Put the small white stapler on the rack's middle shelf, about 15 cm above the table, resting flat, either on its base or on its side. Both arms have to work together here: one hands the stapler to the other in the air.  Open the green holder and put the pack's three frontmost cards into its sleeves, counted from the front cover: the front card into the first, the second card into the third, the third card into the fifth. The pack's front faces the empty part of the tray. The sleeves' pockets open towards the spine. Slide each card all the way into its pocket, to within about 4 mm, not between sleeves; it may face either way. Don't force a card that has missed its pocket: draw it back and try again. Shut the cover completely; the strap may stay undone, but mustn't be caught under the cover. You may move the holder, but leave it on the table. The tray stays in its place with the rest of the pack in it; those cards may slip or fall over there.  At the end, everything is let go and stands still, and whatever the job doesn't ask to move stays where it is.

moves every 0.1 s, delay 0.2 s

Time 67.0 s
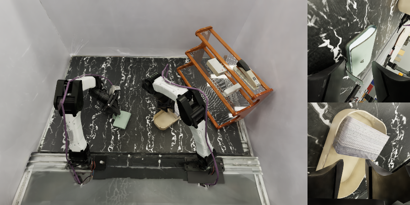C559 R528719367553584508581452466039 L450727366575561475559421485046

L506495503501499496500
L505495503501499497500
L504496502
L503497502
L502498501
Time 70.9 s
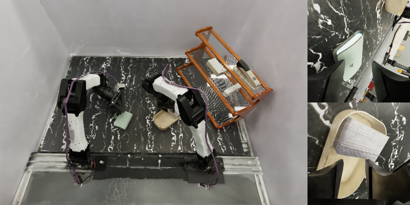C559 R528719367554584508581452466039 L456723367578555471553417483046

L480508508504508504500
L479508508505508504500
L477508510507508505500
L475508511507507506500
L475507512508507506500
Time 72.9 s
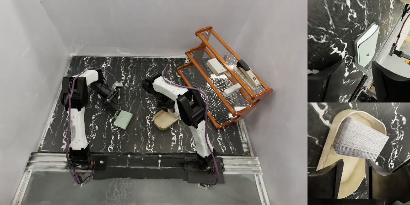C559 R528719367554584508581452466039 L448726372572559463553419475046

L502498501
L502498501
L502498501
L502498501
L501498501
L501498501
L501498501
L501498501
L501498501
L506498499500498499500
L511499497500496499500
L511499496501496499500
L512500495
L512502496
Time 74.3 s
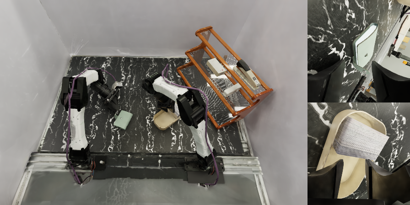C559 R528719367554584508581452466039 L449725371573558465554419478046

L512503497
L511504495
L511504496
L511503495
L508503497
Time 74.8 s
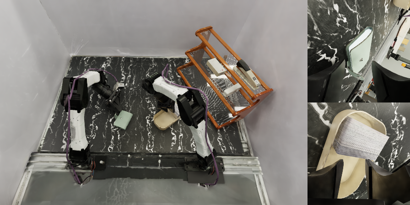C559 R528719367554584508581452466039 L452725370574558466554419478046

L506503498
L503503499
L502503498
L502503498
L502503498
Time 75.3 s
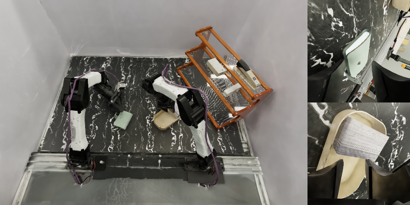C559 R528719367554584508581452466039 L454725369574558466554419478046

L502502498
L502501499
hold
hold
hold
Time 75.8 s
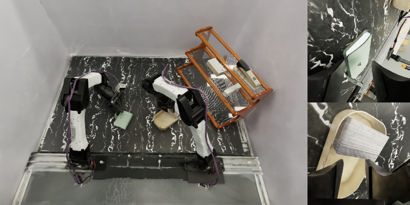C559 R528719367554584508581452466039 L455726369574558467554419477046

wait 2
L501500499
L503500498
L504500498
L505500498
L504500499
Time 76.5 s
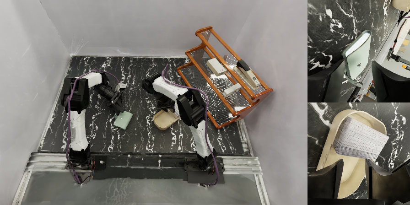C559 R528719367554584508581452466039 L455726368574558466554419477046

L502500500
hold
hold
hold
R500501500 L500497501
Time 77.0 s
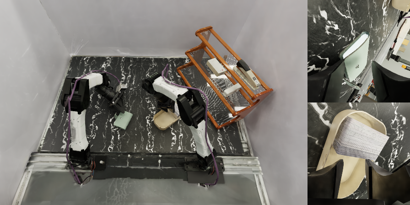C559 R528719367554584508581452466039 L456726368574558467554419477046

R501503501499500500500 L500494500
R501504500 L501491500
R501505500498499499500 L501489499
R501505500 L502488498
R501505501 L503487497
R501503501 L504488496
R501502501 L505488496
R501502501 L505488496
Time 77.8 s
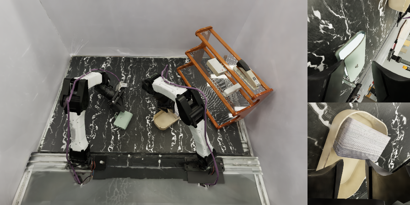C559 R528720366555583507580450466039 L457723368574559468554419475046

R501502501 L506488496
R501502501 L504490497
L503493498
L501495498
L500496498
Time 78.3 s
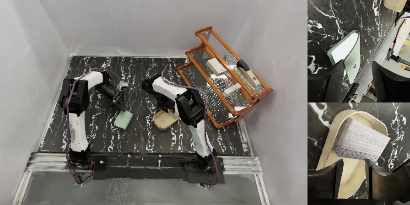C559 R528720367555583507580450467039 L458720367574559468554419475046

L500496499
L500496499
L500496499
L500497500
L500498501
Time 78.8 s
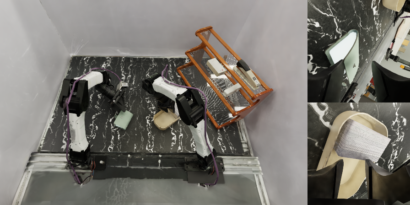C559 R528720367554584507581451467039 L458720367574558467554419477046

L501499502
L501499503
L500500502
hold
hold
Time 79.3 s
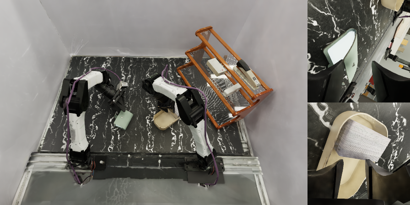C559 R528720367554584507581450468039 L459719367574558467554419477046

hold
L501502499500500500460
R500502499 L501502499500500500460
R500502499499501500500 L501502499500500500467
R501503499 L501502499
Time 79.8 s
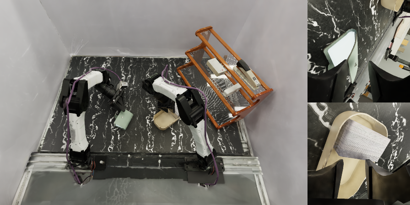C559 R528720367555583507580450468039 L459719367574558467554419477003

R500503499 L501502500
R500503499 L499504500
R500503499 L498504500
R500503499 L498504500
R500503500 L498504500
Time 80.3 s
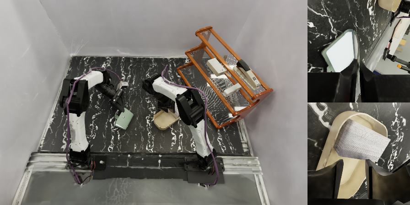C559 R528720367555583507580450468039 L459718367575557467553418478002

R500503500 L498504500
R500502500 L498504500
R500502500 L498504500
R500502499 L498503500
R500502500 L498503499
R500502500 L498503499
R500502499 L498503499
R500502499 L498503500
R500502499 L498502500
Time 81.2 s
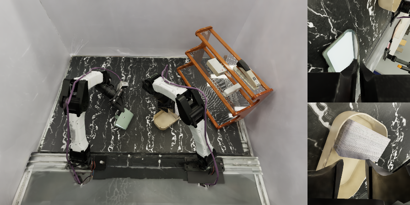C559 R528720367555583507580450468039 L460718367575557467553418478002

R500502499 L498502500
R500502500 L499502500
R500502500 L499502500
R500502500 L499502500
R500502499 L499502500
R500502499 L499501500
R500502499
R500502499 L499502500
R500502499 L499502500
R500502500
R499502499 L493501502
R498502497 L487501505499501501500
R497502497 L484501507
R496502496 L481502508500502501500
R495502496 L482504508
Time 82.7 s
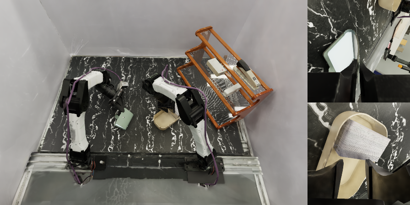C559 R528720367555583507580450468039 L458718367574558466553418477002

R495502496 L486505506
R495502496 L487505506
R495502496 L487505507500502500500
R495502496 L486505508
R495502496 L485505508
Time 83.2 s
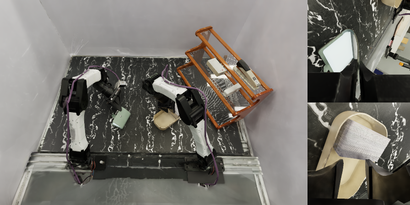C559 R528720367555583507580450467039 L455718368574558465553419477002

R495502496 L487505507
R495502496 L489505506
R495502496 L492505505
R495502496 L494505505
R495502496 L495505505
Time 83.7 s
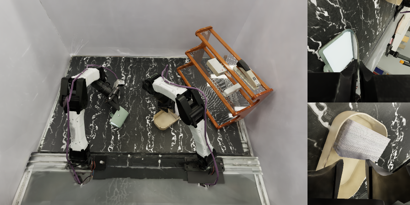C559 R528720367555583507580450467039 L453717369573558464553419476002

R495502496 L495505505
R495502496 L496505504
R495502496 L497504503
R495502496 L498503502
R495502496 L499503502
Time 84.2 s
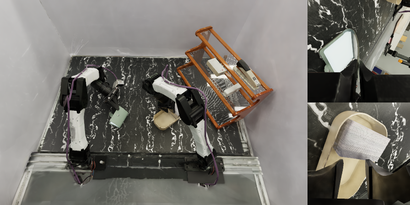C559 R528720367555583507580450467039 L452718369574557463552418478002

R495502496 L499503502
R495502496 L499503502
R495502496 L499503502
R495502496 L499502502
R495502496 L499502502
R495502496 L499502502
R495502496 L499502502
R495502496 L499502502
R495502496 L499502502
R494502495 L506496500502499501540
R493502494 L512490498503498502540
R493502494 L523481490501496501538
R494502495 L536466476495494499508
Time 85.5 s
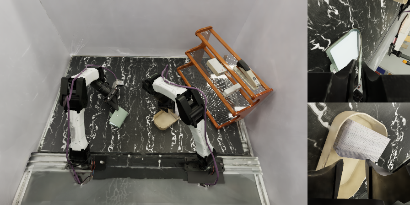C559 R528720367555583507580450467039 L449723373569565467557424469039

R494502495 L545457469494495498505
R494502495 L551454468495495497500
R494502495 L552461467494495496500
R494502495 L550469465492494497500
R494502495 L548476466491494497500
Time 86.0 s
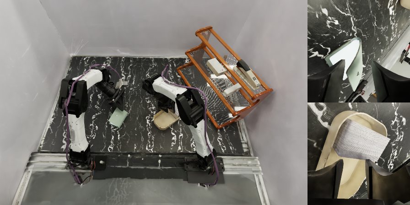C559 R528720367555583507580450467039 L457721369562573472564432464046

R494502495 L547479466491495497500
R494502495 L545483467492495496500
R494502495 L543485468492496495500
R494502495 L537487470491496494500
R494502495 L533488472491497492500
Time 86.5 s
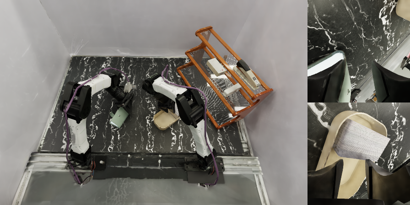C559 R528720367555583507580450467039 L468724364557578475570438465046

R494502495 L529488472490497491500
R494502495 L526489472490498491500
R494502495 L517482475490499491500
R494502495 L511477477490500491500
R494502495 L501470481490501491500
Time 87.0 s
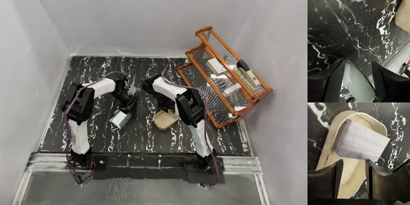C559 R528720367555583507580450467039 L473726363558579478572438468046

R494502495 L492463485490501490500
R494502495 L481465489489502489500
R494502495 L475468491489502489500
R494502495 L478474487487503488500
R494502495 L493478479486503489500
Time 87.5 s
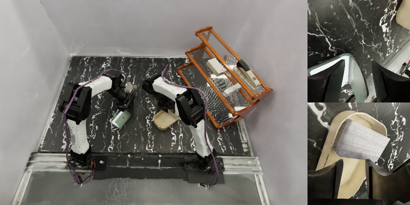C559 R528720367555583507580450467039 L465723368559578481571438466046

R494502495 L500479475485504488500
R494502495 L503476476486503488500
R494502495 L503475480487502487500
R494502495 L503475481487500487500
R494502496 L506475481487500487500
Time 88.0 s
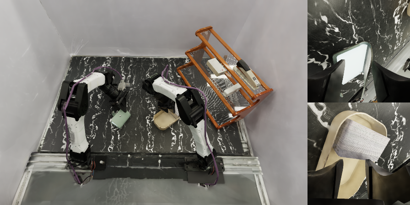C559 R528720367555583507580450467039 L456725370559578478569437465046

R494502496 L509474480487500487500
R493502496 L512473480487500487500
R493502496 L512473480487499487500
R493502496 L512473480487498487500
R493502497 L514472480487498487500
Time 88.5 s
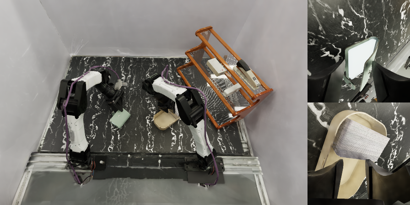C559 R529720366556583506579449467039 L451726372560577476568436465046

R493502497 L517472480487498487500
R493502497 L520471480487498488500
R493502497 L521471479487498488500
R493502497 L521471479487498488500
R493502497 L521472479488498488500
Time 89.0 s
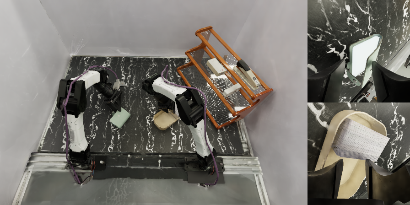C559 R529720366556583506579449467039 L450726372560576476568436465046

R493502497 L521473480488498488500
R493502497 L519476482489497488500
R493502497 L517478485491497490500
R493502497 L514482489493498491500
R493502497 L511485493496498493500
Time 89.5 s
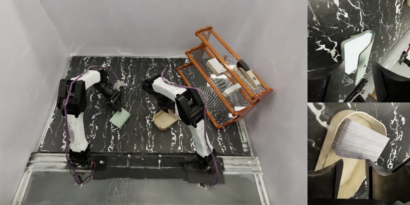C559 R529720366556583506579449467039 L452722369563572471565430470046

R493502497 L507489496498498495500
R493502497 L504492499500498497500
R493502497 L502495501
R493502497 L500497501
R493502497
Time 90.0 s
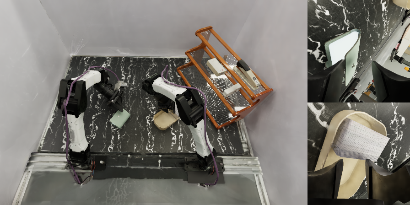C559 R529720366556583506579449467039 L455719367568566469561425474046

R493502497
R493502497 L499503500
R493502497 L499503500
R493502497 L499503500
R493502497 L498503500
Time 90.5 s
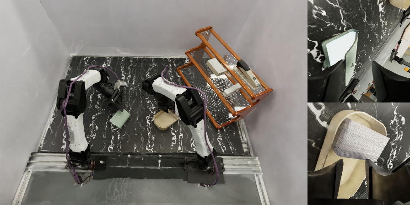C559 R529720366556583506579449467039 L455718367569566470561425474046

R493502497 L499503500
R493502497 L499503500
R493502497 L499502501
R493502497 L499502500
R493502497
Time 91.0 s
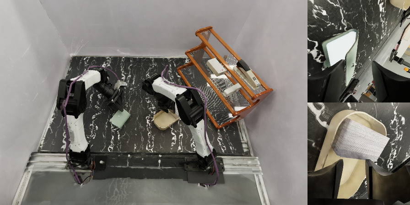C559 R529720366556583506579449467039 L455718367569566470561425474046

R493502497
R493502497
R493502497
R492502496 L502497495500502501500
R491502495 L504493490
R491502495 L507490485500503502500
R491502496 L510488481500503502500
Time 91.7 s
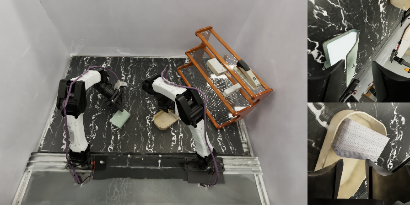C559 R529720366556583506579449467039 L455718366568566469561425474046

R491502496 L511488479
R492502497 L511490477
R492502497 L512493479500500502500
R492502497 L514495482
R492502497 L512497489
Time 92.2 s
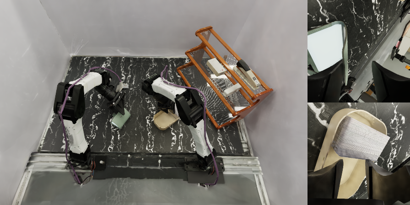C559 R528721366556582506579449467039 L459714358566568468561426471046

R492501497 L512499492500499502500
R492502497 L511501494
R492502497 L511502494
R492501497 L509501495
R493501498 L508501497500499502500
